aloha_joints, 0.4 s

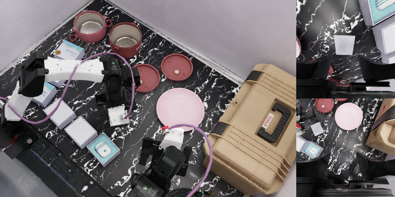R joints 3 49 47 -39 -19 -13, 248 -243 185, 70 35 -62, 44 -90 -1, 92. L joints -38 124 103 -71 18 90, 313 39 57, -20 -24 -95, -79 61 1, 91. Camera -17 -356 1131, 37 27 -89, 63 -77 3
[-0.664, 2.162, 1.805, -1.235, 0.312, 1.575, 0.99, 0.051, 0.854, 0.825, -0.679, -0.329, -0.230, 1.00]

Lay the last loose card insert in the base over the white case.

[-0.675, 2.177, 1.827, -1.248, 0.330, 1.595, 1.00, 0.051, 0.854, 0.825, -0.679, -0.326, -0.230, 1.00]
